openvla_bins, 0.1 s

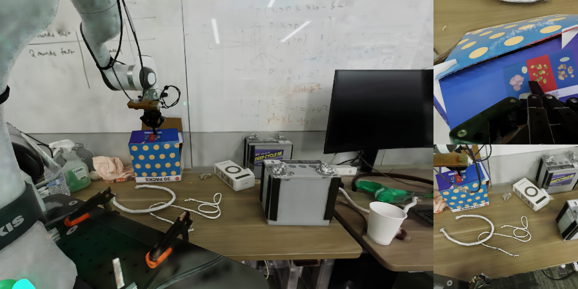R -315 -64 904, -3 89 46, -99 -7 9, 0. Camera 492, -1 -95 -31

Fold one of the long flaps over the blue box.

128 131 129 127 128 128 0
